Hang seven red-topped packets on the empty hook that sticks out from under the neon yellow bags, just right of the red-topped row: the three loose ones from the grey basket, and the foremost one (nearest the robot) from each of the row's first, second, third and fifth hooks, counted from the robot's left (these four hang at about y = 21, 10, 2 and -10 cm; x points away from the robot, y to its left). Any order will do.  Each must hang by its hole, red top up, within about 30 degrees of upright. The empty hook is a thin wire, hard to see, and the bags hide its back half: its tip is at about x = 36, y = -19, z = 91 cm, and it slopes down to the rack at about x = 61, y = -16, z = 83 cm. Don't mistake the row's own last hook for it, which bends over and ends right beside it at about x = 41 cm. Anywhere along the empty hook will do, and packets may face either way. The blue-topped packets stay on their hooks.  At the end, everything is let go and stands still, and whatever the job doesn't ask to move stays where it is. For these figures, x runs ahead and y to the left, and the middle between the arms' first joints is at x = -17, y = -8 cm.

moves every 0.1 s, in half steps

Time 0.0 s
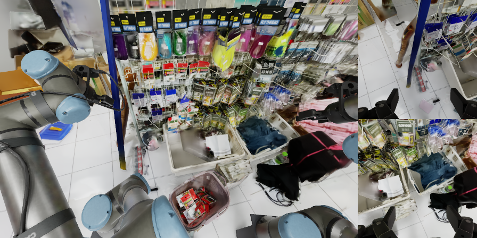C549 R640615355503587549600502491087 L417618374504588547600500492087

L502500500500500500460
L504500499500500500460
L504500499500500500460
L502500500500500500460
L500500500500500500464
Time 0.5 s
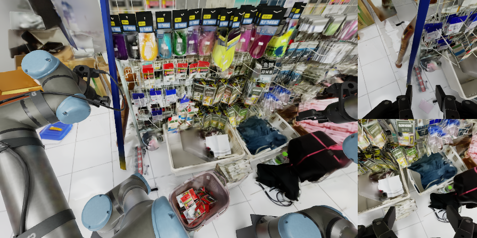C549 R640615355503587549600502491087 L417618374504588547600500492035

L500500500500500500473
L500500500500500500489
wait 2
L503502503
L509506512500502502500
L520512524503506503500
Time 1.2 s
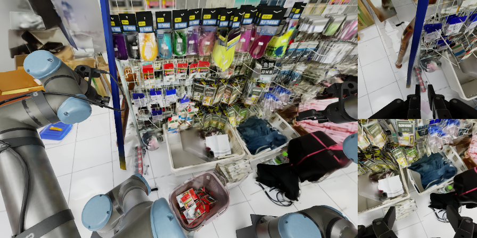C549 R640615355503587549600502491087 L418618375504588547600500491016

L534518537506508507500
L549522547508510506500
L568526555510512508500
L585530559512514507500
L607532557516516506500
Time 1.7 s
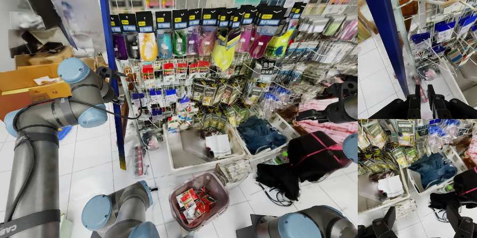C549 R640615355503587549600502491087 L433623387504584554598507482016

L627534554517516504500
L645532544521518503500
L661532531522518498500
L670530512524518496500
L678528494523518492500
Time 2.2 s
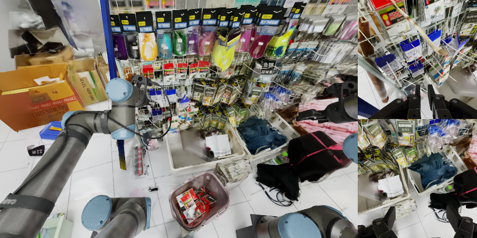C549 R640615355503587549600502491087 L468630394512573567595511470016

L679524473524518488500
L674522456523518484500
L662518440520518482500
L647516430516518483500
L627512424514516482500
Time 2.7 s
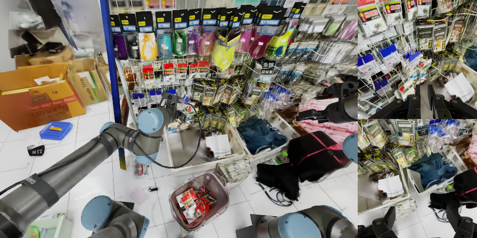C549 R640615355503587549600502491087 L505634382531559575591506458016

L607512427512514482500
L583508436509510485500
L559506450505508488500
L535504466504506493500
L515504486
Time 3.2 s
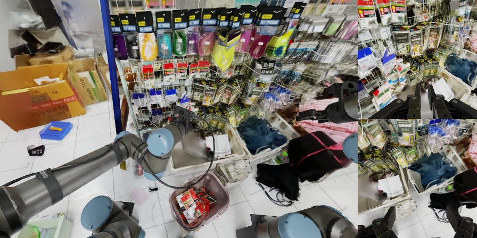C549 R640615355503587549600502491087 L520635371541551576588500452016

L505502497
hold
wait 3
L504494509
L513482534505498497500
L524464570512496491500
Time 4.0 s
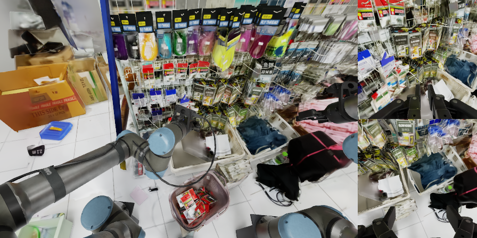C549 R640615355503587549600502491087 L522634374542548577588500452016

L535450607519496487500
L541442636525494485500
L541444655529494484500
L537452668532494481500
L527464673535494483500
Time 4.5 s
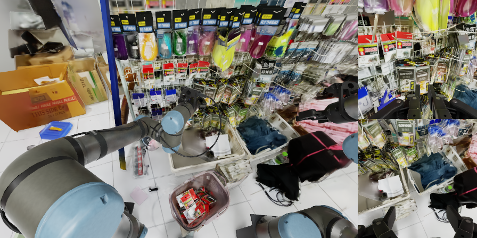C549 R640615355503587549600502491087 L531622406543525587590498456016

L518480669537492482500
L507496657535492485500
L498510639534494487500
L491520618531494490500
L486526592527494491500
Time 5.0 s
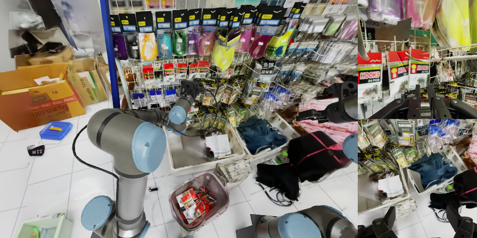C549 R640615355503587549600502491087 L532622439540496592592500460016

L486526567521496493500
L490518540514498497500
L494508518
L497502505
hold
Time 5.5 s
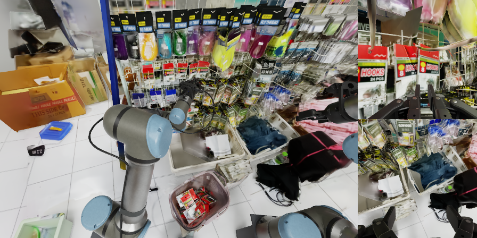C549 R640615355503587549600502491087 L530625445538488592592501462016

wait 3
L501502512
L503504534
L505506544
L504504530
L502502510
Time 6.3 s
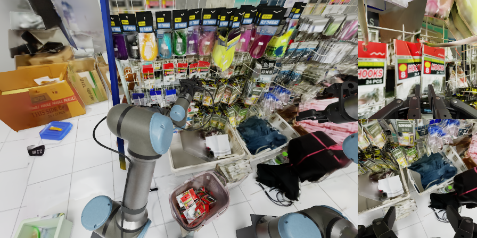C549 R640615355503587549600502491087 L531625451538487592592501462016

hold
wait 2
L509500496498506499500
L530500488498514499500
L536498487500518500500
L524496490502512500500
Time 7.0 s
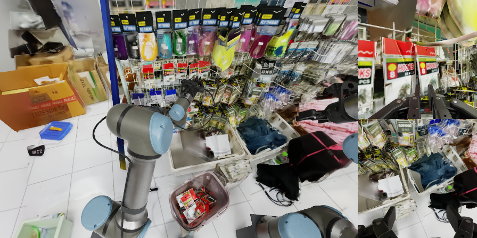C549 R640615355503587549600502491087 L536626450545488588589500455016

L507498496
hold
hold
hold
hold
L500500500500500500483
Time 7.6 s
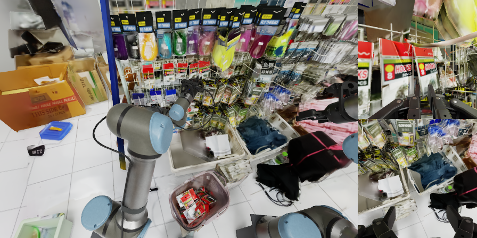C549 R640615355503587549600502491087 L536625450546487588589500454015

L500500500500500500483
L500500500500500500485
L500500500500500500493
L500500500500500500493
L500500500500500500493
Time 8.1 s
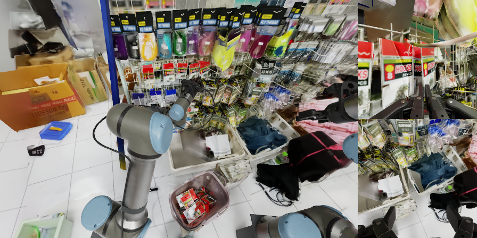C549 R640615355503587549600502491087 L536625450546487588589500454006

R496498501502498501485 L505496488497506497493
R494496501504496501485 L511494479496512491493
R491496504507494502485 L515492469494518485494
R495496503504496501500 L512492474497514488495
R491496504505496503500 L510490475493512489500
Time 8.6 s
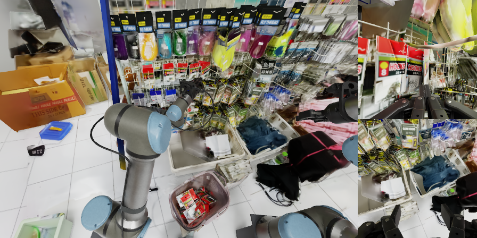C549 R638615355500585552600503494072 L538625445553487584584492446003

R490494502507494502500 L510488473489512490500
R488492503509494502500 L510488473489512490496
R490494502509494502500 L507488471490512492496
R491494504507494502500 L507488469492510492496
R491496504507494502500 L505488472492508492496
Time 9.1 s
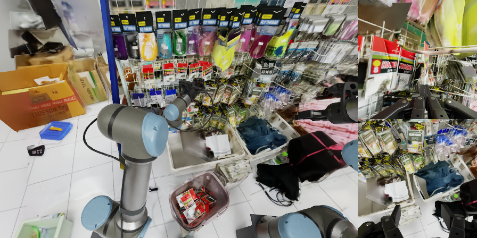C549 R636613356496582557600506499072 L540623439559490580578481440003

R490494502507494502500 L505488472490504494496
R490496502507494502500 L507486471487502497496
R490494502507494502500 L508484465485502498496
R494496501 L505488478491500498497
R494496501504496501500 L505488478489500499497
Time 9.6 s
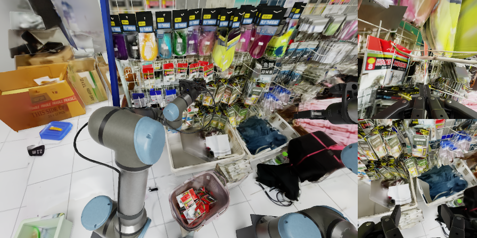C549 R634612357493579560600507503072 L541622434561495579576474440003

R492496502504496501500 L506488476485500498497
R493496504507494502500 L508484467480502495497
R494496501505496503500 L508488473484500496497
R491496504507494502500 L508486475484498496497
R488492503509494502500 L508484473481494499497
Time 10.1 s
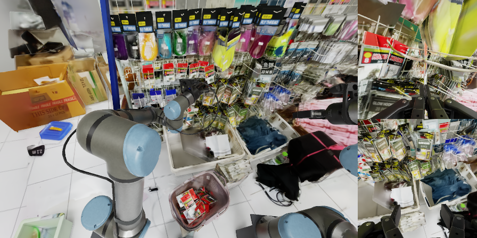C549 R632611358489576564599508507072 L543620428560505580576464445003

R490494502507494502500 L505486478485496498497
R490494502507494502500 L507486478485496500497
R489494505507494502500 L508486475483496498497
R491496504506494500500 L507486478485496500497
R490494502507494502500 L503486479487498507497
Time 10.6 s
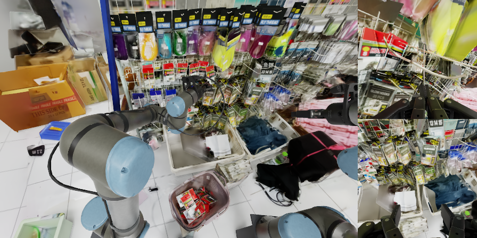C549 R630610359485573567599509512072 L544618424557515581577457453002

R490494502507494502500 L500486475489500515497
R490494502507494502500 L501482471488502518497
R491494504507494502500 L501480471488506518497
R491494504507494502500 L499480473486508518497
R491494504507494502500 L499480473488508518497
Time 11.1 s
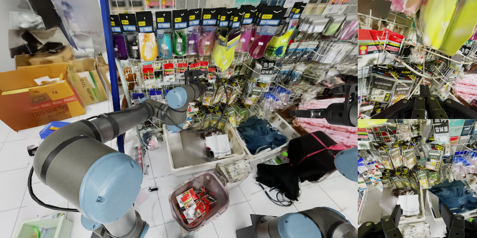C549 R628608360480568570598511518072 L544615418557532576581463455002

R490496502507494502500 L497480474488510518497
R488494503509494502500 L497478472488512519497
R490496502507494502500 L498480476491510515497
R491494504509494502500 L498482478493510512497
R489494505509492502500 L500482475495510512497
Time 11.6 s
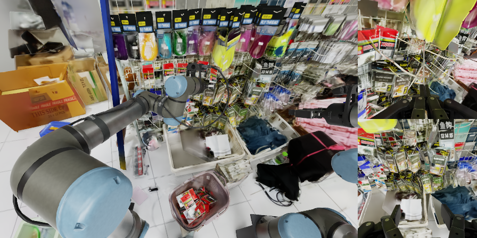C549 R625607360475564573597511523072 L544612412558545568582470451002

R491496504507494502500 L500482477494508510497
R490494502505494503500 L503482479494506508497
R491496504507496502500 L504482476490504509497
R491496504507494502500 L504480474492504508497
R491496504507494502500 L504480474492502508497
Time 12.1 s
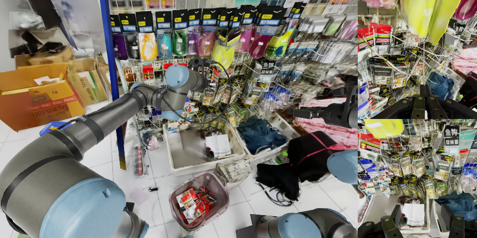C549 R623605361471559575595511528072 L544610408557554562582472450002

R490494502507494502500 L506480474489500507497
R491496504507494502500 L507478471487498507497
R492496502506496500500 L510480475489492505497
R493496504504496501500 L514480474488486503497
R490496502504496501500 L518480475488484501497
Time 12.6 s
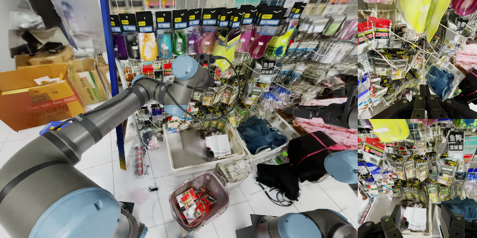C549 R621604362467555577594511533072 L546606402551562560586471457002

R493496504505496503500 L517484477488484501497
R492498502505496503500 L518486481490486501497
R493498504505496503500 L518484481490484501497
R493498504506494500500 L522482480490482501497
R495498503506494500500 L518486483490484501497
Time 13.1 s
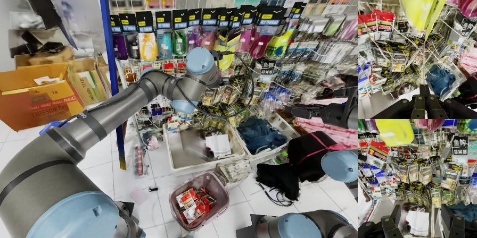C549 R619603363463551578592511537072 L550603398542568560591469472002

R493498504506494500500 L521486484491482498497
R491496504505496503500 L521484486491480496497
R491496504507496502500 L527482485488476495497
R494498501 L516486490493484498497
R492496502504494501500 L518488489495486495497
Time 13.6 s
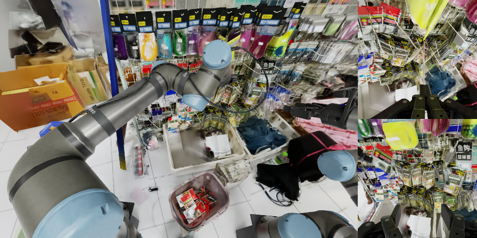C549 R617602363460547579591511540072 L555601395535571561593465488002

R489494505507492502500 L520488489496484493497
R491494504507494502500 L518488491496486493497
R491496504507494502500 L508496483501494496497
R489496505507494502500 L500500475503502495497
R491496504507494502500 L500500475
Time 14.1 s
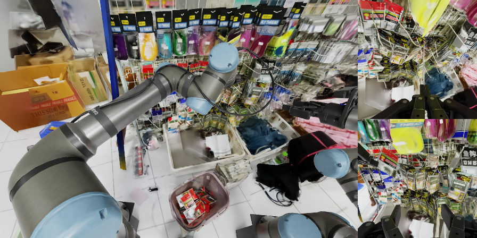C549 R615600364454541579588510546072 L557600392535570562592461494002

R493496504505496503500 L496500476505502495497
R492496502504496501500 L494506477509504494497
R490496502507494502500 L491510471510504491497
R490496502507494502500 L489510472514508490497
R491496504507494502500 L489508472517512487497
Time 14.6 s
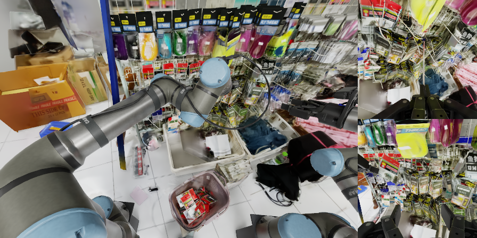C549 R613599365451537579586509550072 L556602386541563566589456487002

R491496504506494500500 L488510470521516486497
R495498503504496501500 L491504482514510490497
R493498504504496501500 L491502482515514492497
R491496504507496502500 L491498480516518490497
R491496504507494502500 L488498476518522489497
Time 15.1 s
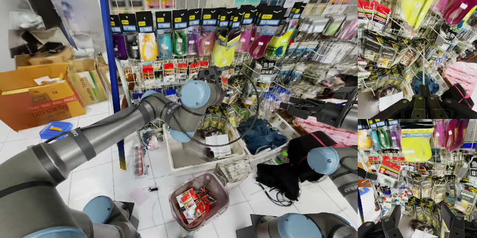C549 R611598366447532579584508553072 L554604382555550567582451470002

R488496503507492502500 L489496480521522486497
R489494505509492502500 L489496482523526486497
R491496504507494502500 L493498487517520487497
R491496504507494502500 L496494493517520487497
R488496503507494502500 L499492496518522483497
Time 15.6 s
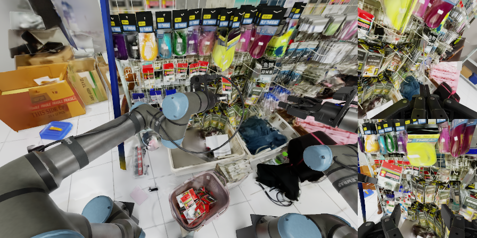C549 R609596366442527577581506558072 L553603379570534563570449449002

R491496504507496502500 L497496497517518487497
R493496504505496503500 L499496502513518486497
R491496504505494503500 L500494506515518486497
R490496502507494502500 L498496509515520486497
R492496502507494502500 L500498506513516486497
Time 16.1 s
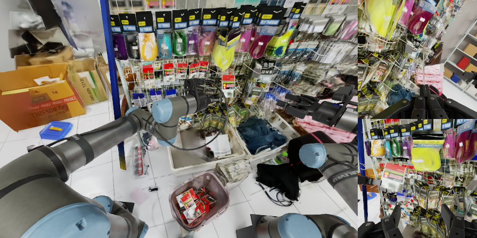C549 R606595367439522576578505562072 L552602379581519555556449434002

R492496502506496500500 L500498508511516487497
R493498504504496501500 L502500508511516485497
R493496504504496501500 L502500508509514487497
R495498503504496501500 L501500506507510488497
R494498501504496501500 L501498506505510488497
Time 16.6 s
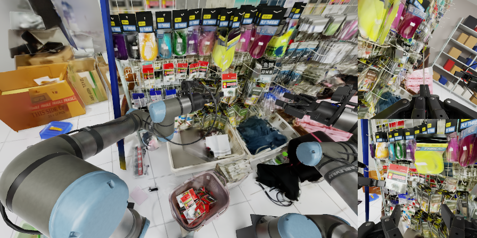C549 R605594368436518575576503565072 L553602381589505546542449424002

R496496501 L501498506506510490497
R496500501502496501500 L501498506506510490497
R497498503 L501496506506508492497
R497498503502498501500 L501496506504508491497
R497496503502498501500 L501496504504506493497
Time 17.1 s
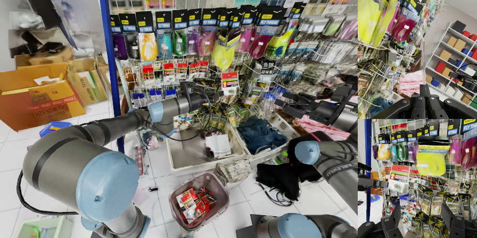C549 R604594368434516574575502566072 L553602382592497539532450420002

R496496501 L500496502
R496498501502498501500 L500494500
R496496501504498501500 L500492500
R494496501504496501500 L500492500
R495500503504496501500 L500490500
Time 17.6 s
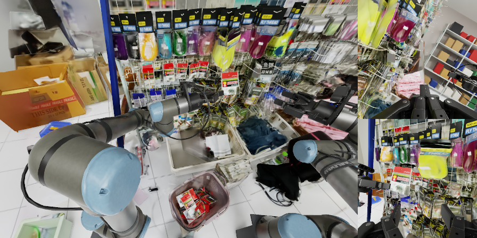C549 R603593368432513572573501568072 L553602383592495538531450419002

R497498503 L500490500
R499498502 L500490498
L500492498
L500492498
L500494498
L500494498
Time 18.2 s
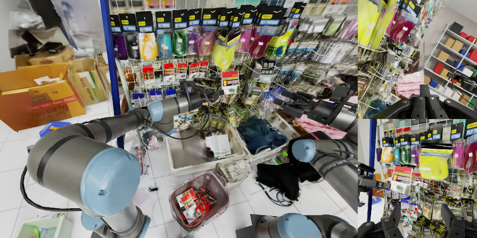C549 R602593369432512572573500569072 L553600383592495538531450419002

L500496498
hold
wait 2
L502514522
L502546565
L500562582
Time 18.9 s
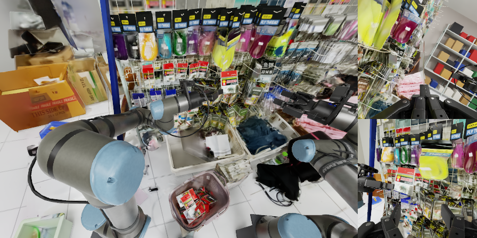C549 R602593369432512572573500569072 L553604389592495538531450419002

L500546556
L500516516
hold
hold
hold
L498502499500500500540
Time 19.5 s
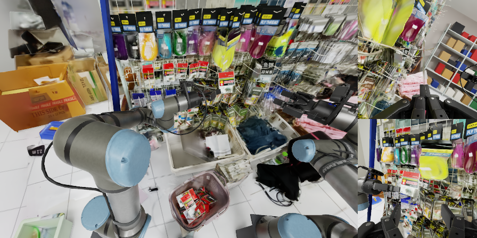C549 R602593369432512572573500569072 L553608394592495538531450419003

L496502499500500500540
L495502497500500500540
L495500497500500500540
L495500497500500500534
L496498499500500500522
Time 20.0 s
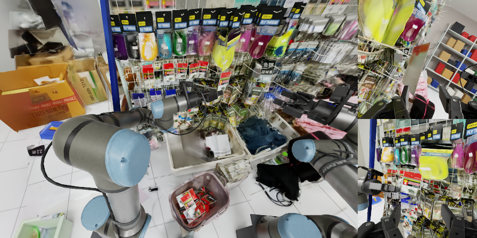C549 R602593369432512572573500569072 L552608393592495538531450419059

L498500499500500500509
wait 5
L501502498498500500500
L509508496490500501500
L520520489478500502500
L532534481465498501500
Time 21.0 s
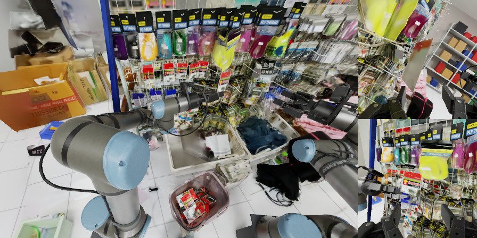C549 R602593369432512572573500569072 L554610392592499539531443424064

L540550471453496504500
L548564461446496506500
L551580448438494509500
L550598436433492513500
L545614418429490520500
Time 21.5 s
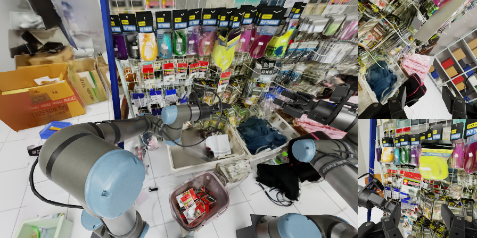C549 R602593369432512572573500569072 L564625383590520539538420454064

L537628402428488525500
L526640382429486530500
L510648368430482534500
L489652352434482542500
L468652343438480547500
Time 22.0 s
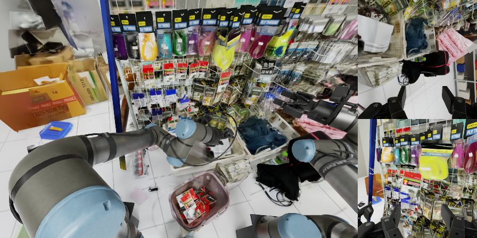C549 R602593369432512572573500569072 L567661353573564525563424512064

L446648338445480551500
L428638339454480553500
L410624341462482555500
L398608351469484555500
L389592363476484553500
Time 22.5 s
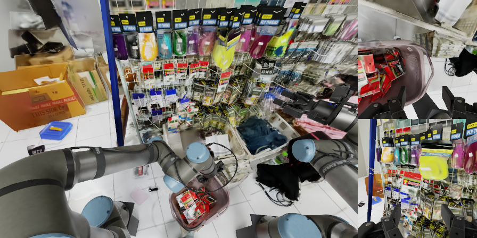C549 R602593369432512572573500569072 L551688320540592508582461542064

L387578380482486550500
L391562398489488544500
L402548416491492539500
L417534434496494532500
L437522454498496523500
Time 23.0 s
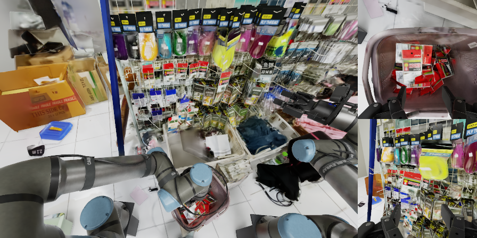C549 R602593369432512572573500569072 L526702296504600500585497552064

L460512473500498515500
L482506488500500506500
L495502497
hold
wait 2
L500516502
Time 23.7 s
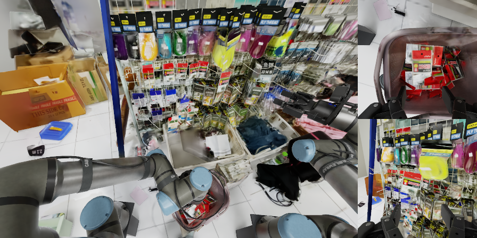C549 R602593369432512572573500569072 L523703294500600500585500552064

L502554510499500502500
L502600516497500505500
L496626517495498505500
L488620511495498505500
L487586505
